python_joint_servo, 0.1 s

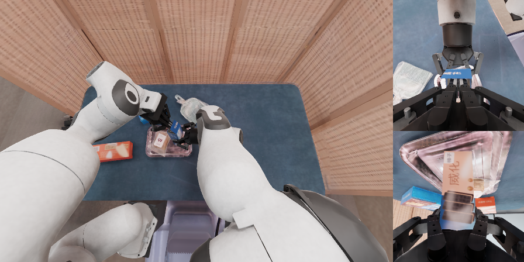R joints 76 17 -46 -143 113 127 -11, 404 113 115, 13 82 -55, -99 15 0, 48. L joints 36 -18 -37 -144 -45 115 81, 407 131 235, -8 -49 -87, -99 17 -1, 1. Camera 167 -15 861, 34 5 -94, 12 -99 0
right.servo_j([1.334, 0.296, -0.799, -2.489, 1.979, 2.216, -0.190])
right.gripper.move(0.048)
left.servo_j([0.628, -0.316, -0.645, -2.514, -0.792, 1.999, 1.413])
left.gripper.move(0.001)

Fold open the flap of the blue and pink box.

left.servo_j([0.602, -0.336, -0.662, -2.519, -0.821, 2.002, 1.383])
left.gripper.move(0.000)
